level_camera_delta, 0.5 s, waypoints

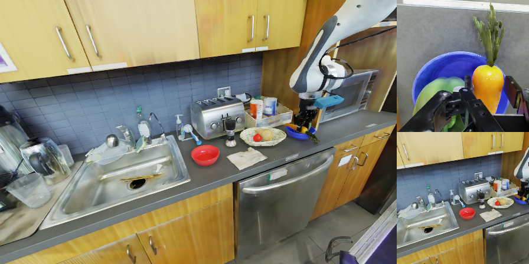R 516 382 709, 1 100 3, -94 2 -35, 45. Camera 451, -5 43 90, 99 12 0

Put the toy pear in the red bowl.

R452441494502491496540
